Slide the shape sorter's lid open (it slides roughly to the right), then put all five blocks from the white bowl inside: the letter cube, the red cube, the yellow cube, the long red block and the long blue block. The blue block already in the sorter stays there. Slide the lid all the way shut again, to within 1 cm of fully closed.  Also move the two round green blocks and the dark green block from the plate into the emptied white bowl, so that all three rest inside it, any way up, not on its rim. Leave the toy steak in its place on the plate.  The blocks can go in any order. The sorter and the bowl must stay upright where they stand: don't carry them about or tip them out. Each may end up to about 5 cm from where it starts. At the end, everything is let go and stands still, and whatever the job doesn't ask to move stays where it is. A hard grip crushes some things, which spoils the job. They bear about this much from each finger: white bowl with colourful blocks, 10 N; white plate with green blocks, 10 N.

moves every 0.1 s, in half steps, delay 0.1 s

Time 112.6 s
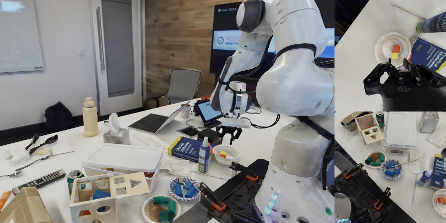C519 R587634502497600506401496511048e584479430

hold
hold
hold
hold
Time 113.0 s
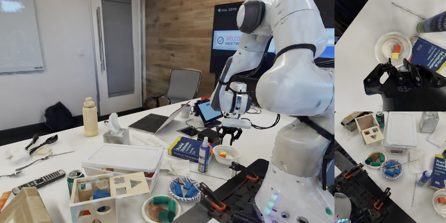C519 R587635502496600506401496511048e585480430

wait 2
R502518504506496506500
R506536510509494514500
R507556514511494514500
R513570519512496512500
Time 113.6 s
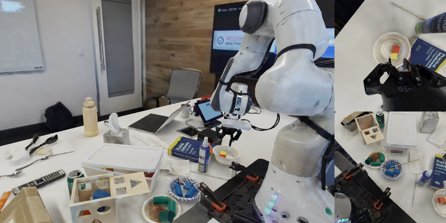C519 R586637502492599506401491508048e588481431

R507576520510498506500
R495578522508500502500
R489568522508500500500
R487556520506500500500
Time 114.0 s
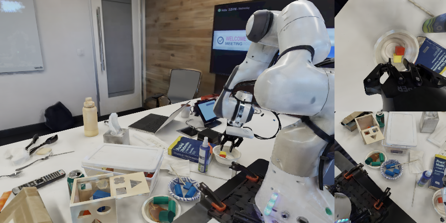C519 R587647503487599508401486507048e596489435

R493536514506500498500
R500520510506500498500
R502508508506500498500
R502502506
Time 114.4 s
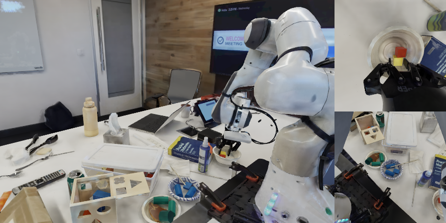C519 R586652504486599509401486507048e596494438

R502502504
R504502504
R504502504504500498460
R502502500504500498460
R500502498502500498460
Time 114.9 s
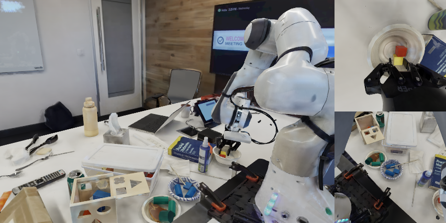C519 R586652505487599510401486507040e596495438

R500502496500500498465
R500502494500500498470
R500502494500500498470
R500502494500500498470
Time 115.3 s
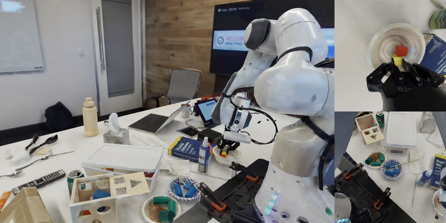C519 R586652505487598511401486507030e596495438

R500502494
R500502494
R500502496
R500502496
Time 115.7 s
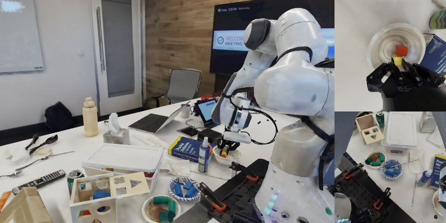C519 R586652505487598512401486507030e596494438

R500502496
R500502496
R500494490496500500490
R501486484
R501452482
R501418480
R497378474
R491346466
R480356443494504498490
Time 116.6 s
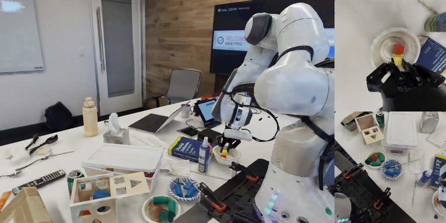C519 R586646503488599512401487506030e595489435

R471376421492508498490
R467402411492508496490
R468420405490508496490
R469428407492510496490
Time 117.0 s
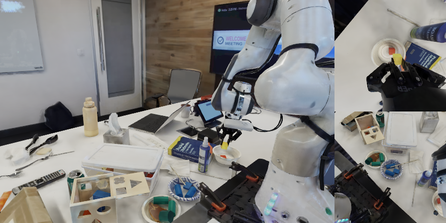C519 R583632496489599511401488507030e591475427

R473430413492510496490
R471430417494510496490
R467428419496510496490
R465430421496510496490
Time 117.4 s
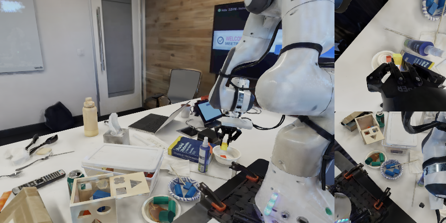C519 R578626483492599507401492510030e585467420

R457434422496508496490
R451436424496508496490
R449440428496508496490
R443444432496508498490
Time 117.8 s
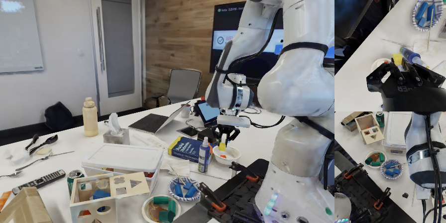C519 R571620470496600504401495514030e578459410

R438448434496508498490
R438452438496506498490
R436456440494506496490
R432458441494508496490
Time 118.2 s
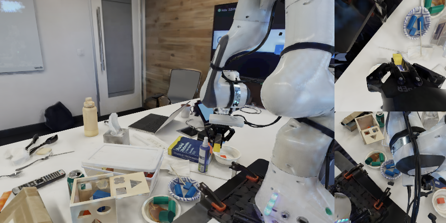C519 R561616459498600503401497517030e573455402

R432460445494508496490
R428462447496508498490
R426466451498508500490
R428468453500508500490
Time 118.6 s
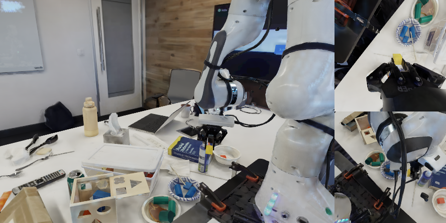C519 R550614450500600500402500520030e569453396

R424470455500508500490
R422472457500508500490
R421474461500508500490
R419476461500508500490
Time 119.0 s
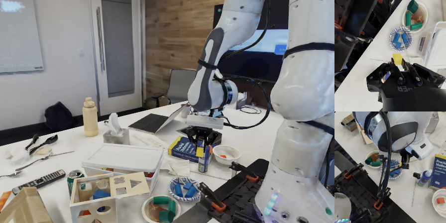C519 R538613443500600500403500523030e566451392

R415478461498508500490
R415478463498506500490
R411478465498506500490
R407480469500506500490
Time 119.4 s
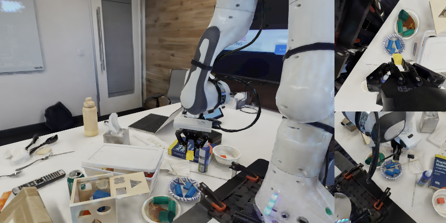C519 R527612435500600500403500526030e563451389

R409482473500506500490
R407484473500508500490
R407488473498508498490
R411490475498506498490
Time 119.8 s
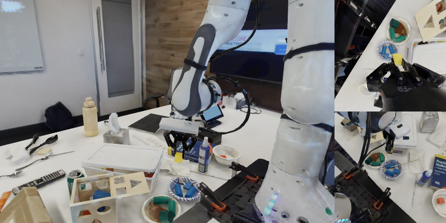C519 R515611429499600501404499529030e559451386

R430494485
R438494490
R446496494498504498490
R448494494
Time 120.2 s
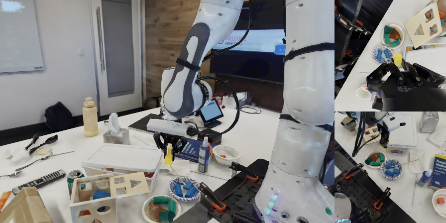C519 R506611424499600501405499530030e556452384

R452494494
R456494496
R462492499498504498490
R464492499
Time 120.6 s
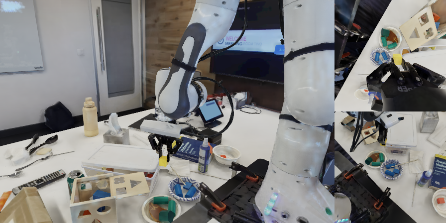C519 R501611422498600500405498531030e554453384

R466492499
R466492499
R466492499
R472492501
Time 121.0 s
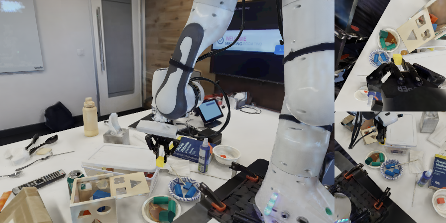C519 R498611421498600500405498532029e553453384

R478492505
R482492507
R484492507
R484490507
R484490507
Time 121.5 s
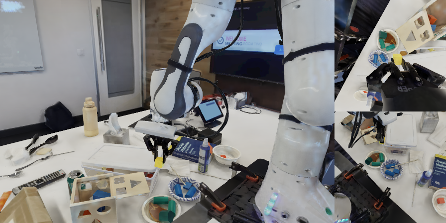C519 R497611420499600500405499532029e552454384

R486492507
R490494506
R498498504
hold
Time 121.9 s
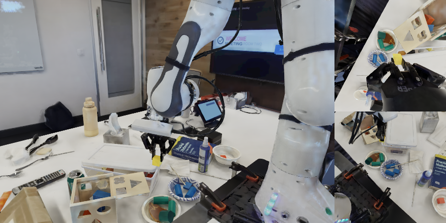C519 R495610421499600500406499533029e552454384

hold
hold
hold
hold
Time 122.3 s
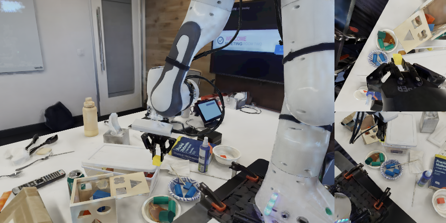C519 R495610421500600500406500533029e552454384

hold
R475500485498502498490
R449500472498502496490
R425500459496504494490
R412502453496504494490
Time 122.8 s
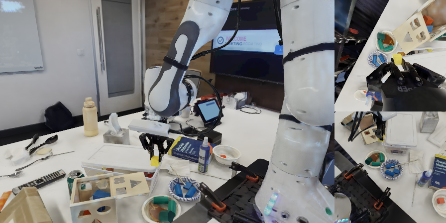C519 R492610419501600499406501534029e551454384

R408504451496504492490
R408508453496504492490
R408508455496504492490
R408510457496504492490
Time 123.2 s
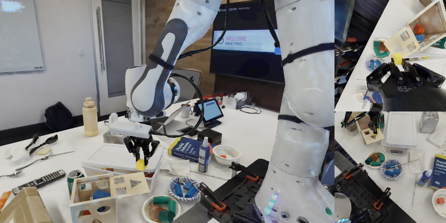C519 R479609411504600497407505535029e546457382

R408510457496504492490
R408510457496504492490
R408510455496504492490
R406510454496504492490
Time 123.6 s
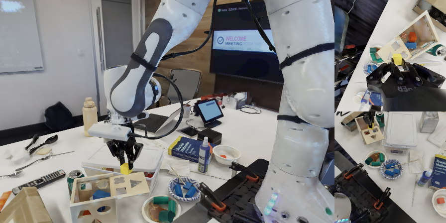C519 R468609406507600495407508536029e540460381

R406514452494504490490
R406516450494504490490
R412534451494504492490
R420552451496504492490
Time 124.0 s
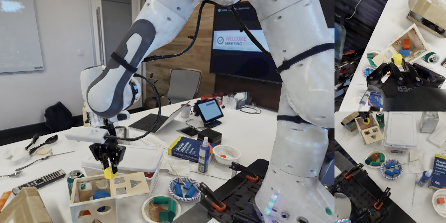C519 R454610398512599493408513538029e532466380

R445578460496504494490
R469596467
R487602477
R493598484
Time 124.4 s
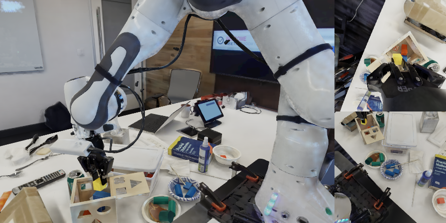C519 R448619393515598492409517539029e524474380

R490584488
R488572490
R486564491
R486560493
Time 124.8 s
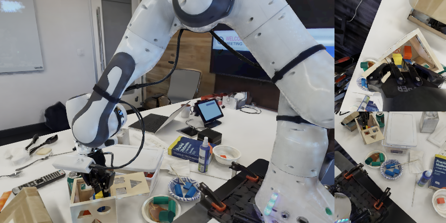C519 R449630392517598491410519539029e519481382

R486544493
R488528494
R488516494502500506514
R488508494502500506507
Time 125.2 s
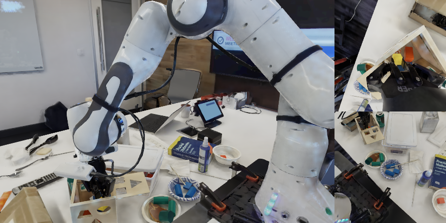C519 R448636392516598490410519539029e516485382

R490506494502500504507
R492506494
R494506494
R496506498
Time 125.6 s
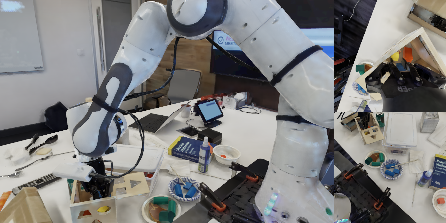C519 R447636391515598491409517539036e516486382

R500506500
hold
hold
hold
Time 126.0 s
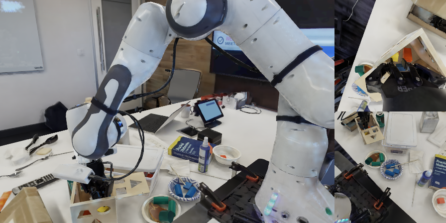C519 R447637391514599492410517540036e516486381

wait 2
R504492498
R510486496498498498500
R512454496
R514422497
R502386504
R496358510498498498500
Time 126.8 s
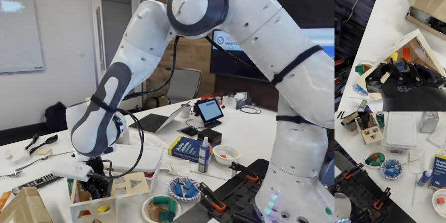C519 R446634392514599492410516540036e517484381

R502384508
R512420506
R522460501
R528486499
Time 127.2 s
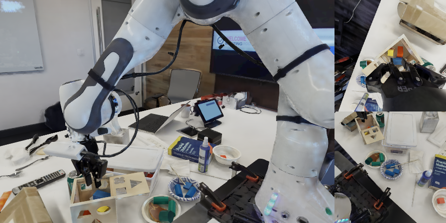C519 R442619393512599492409514540036e521477379

R528494499
R526492499
R520490501
R512488500
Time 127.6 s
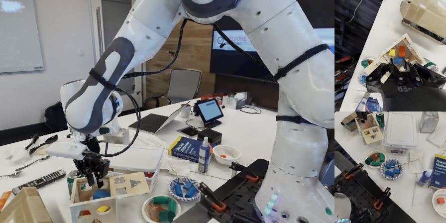C519 R444619393514599491409516539036e522476379

R506488500
R502490498
R500496496
R498500496
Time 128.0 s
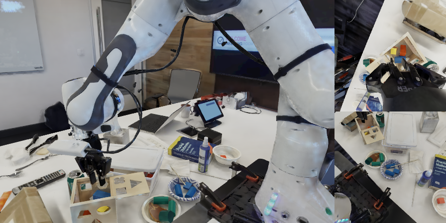C519 R446617393515599491409517539036e523475379

R498504496
R498504498
R498504498
R496504500
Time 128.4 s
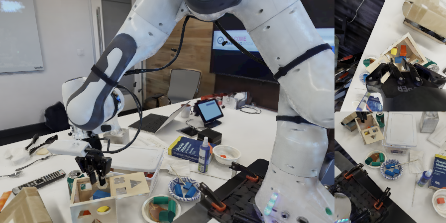C519 R446617393515598491409517539036e523474380

R496502500
R496502502
R496502502
R496502502
R496502500
R496502500
R496502500
R496502500
R496502502
R523502515502506502500
R549500530504512504500
R553500530506512504500
R573492539508516504500
R583484539508518506500
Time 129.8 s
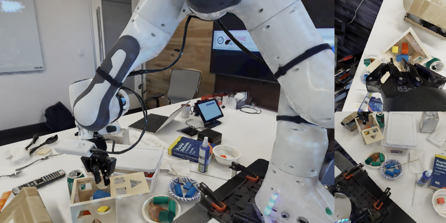C519 R449619395514599490411517541036e524474381

R593480541510520506500
R600476544510522506500
R602476544510522508500
R603476542508522508500
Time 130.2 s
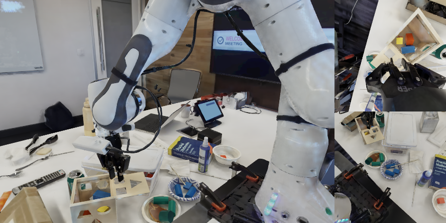C519 R461619403511599493415513550036e530469382

R603476540508522508500
R603476542508522508500
R599476540508520508500
R599476540508520508500
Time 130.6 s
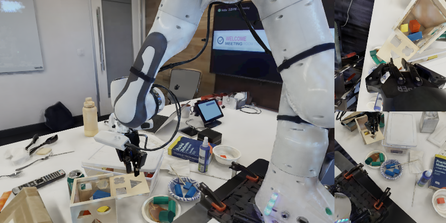C519 R474618410508600494420510559036e536463383

R597476540508520508500
R595476540508520508500
R595476542508520508500
R595476542508520508500
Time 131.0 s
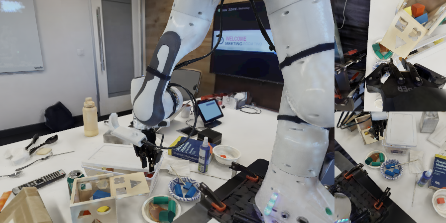C519 R487618417505600497426506567036e542460384

R593476541508518510500
R593476541506518508500
R595474542506518506500
R593474541504516506500
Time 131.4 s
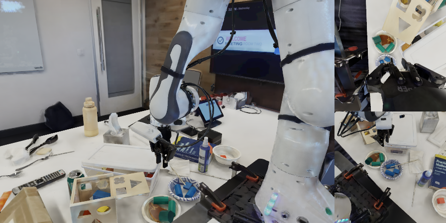C519 R501617424502600499434503575036e547457386

R591474541504516504500
R591476541504516504500
R588476543504516504500
R588478543504516504500
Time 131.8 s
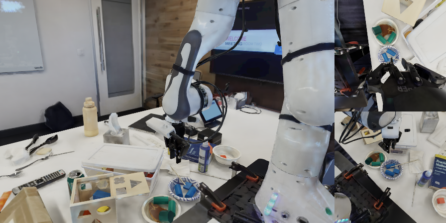C519 R512616430502600499441502581036e552455387

R588478543502516504500
R586478543502516504500
R586478543504518504500
R586480545504518504500
